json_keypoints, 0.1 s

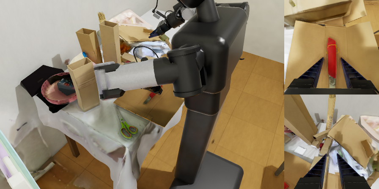R 435 -342 197, 77 25 -59, 28 -96 -4, 36. L 240 -58 37, -3 -58 -82, -100 5 0, 60. Camera -185 788 928, 37 -61 -70, -86 -52 0
{"right": {"points": [342.8, -371.6, 268.2, 427.0, -314.9, 198.3, 442.5, -368.6, 195.8]}, "left": {"points": [243.3, 11.5, 135.3, 200.1, -55.5, 37.1, 279.8, -59.7, 37.4]}}

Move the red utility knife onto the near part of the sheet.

{"right": {"points": [342.8, -371.7, 268.1, 427.0, -315.1, 198.2, 442.4, -368.5, 195.7]}, "left": {"points": [243.4, 10.7, 133.4, 221.1, -57.4, 35.2, 259.1, -59.4, 35.4]}}
